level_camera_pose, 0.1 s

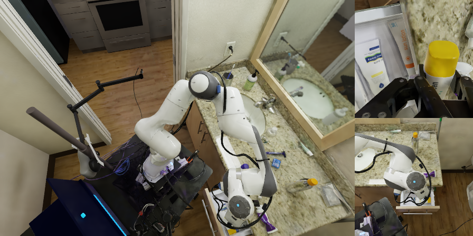R 338 932 75, 39 91 12, 92 -39 3, 36. Camera 996, 0 85 53, 100 0 0
R584733269539591512592461503036

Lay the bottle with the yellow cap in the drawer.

R578741267541591495591459511000
